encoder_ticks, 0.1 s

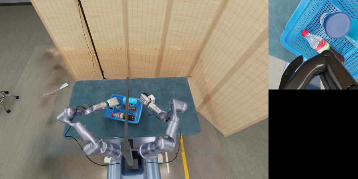R joints 83 -54 -16 -122 -50 64 -73, 458 -143 257, 39 -20 -90, 44 90 -1, 62, tips -37 85 120, -50 136 130, -45 78 79, -57 79 65, -69 78 50. L joints -64 -48 -3 -102 104 33 -3, 399 161 192, -14 -3 -99, 46 -89 -3, 47, tips 16 89 121, 34 130 137, 36 77 86, 48 79 70, 62 79 57. Camera -174 -38 1380, 54 1 -84, -1 -100 -1
2995,1435,1864,665,1484,2780,1220,62,-37,85,120,-50,136,130,-45,78,79,-57,79,65,-69,78,50,1322,1507,2019,892,3233,2428,2011,47,16,89,121,34,130,137,36,77,86,48,79,70,62,79,57

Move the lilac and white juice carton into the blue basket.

3027,1459,1877,663,1469,2743,1240,36,-37,84,120,-50,136,130,-45,78,79,-57,79,65,-69,78,49,1344,1516,2036,917,3238,2449,1976,55,16,89,121,34,130,137,36,77,86,48,79,70,62,79,57
